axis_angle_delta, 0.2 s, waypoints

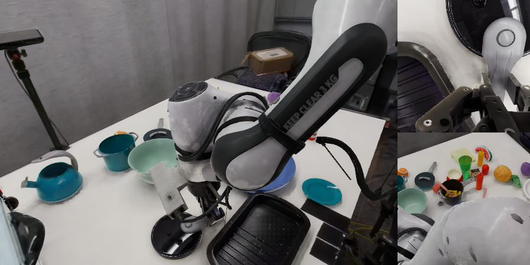R 546 297 18, -3 -7 -100, 91 -41 0, 26. Camera 298 582 509, 57 -62 -54, -75 -66 -5

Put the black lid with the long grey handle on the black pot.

position: 0.1 -0.6 2.8; rotation: 0.05 0.81 -0.58 0.1; gripper: 0.0
